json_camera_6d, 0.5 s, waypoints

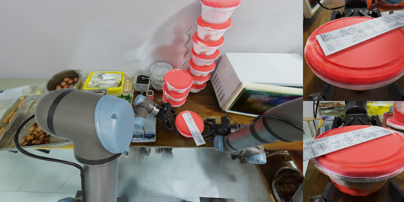R 297 179 787, -88 5 48, 28 -77 58, 88. L 174 151 809, 82 51 27, -29 77 -57, 88. Camera 767, -2 -61 -80
{"right": {"position": [0.297, 0.179, 0.787], "rotation": [-0.393, -0.642, -0.659, 0.277, -0.765, 0.581], "gripper": 0.088}, "left": {"position": [0.174, 0.151, 0.809], "rotation": [0.503, -0.390, -0.771, -0.285, 0.768, -0.574], "gripper": 0.088}}

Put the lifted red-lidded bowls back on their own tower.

{"right": {"position": [0.349, 0.157, 0.733], "rotation": [-0.384, -0.676, -0.629, 0.382, -0.737, 0.558], "gripper": 0.088}, "left": {"position": [0.098, 0.110, 0.810], "rotation": [0.490, -0.405, -0.772, -0.277, 0.768, -0.578], "gripper": 0.088}}
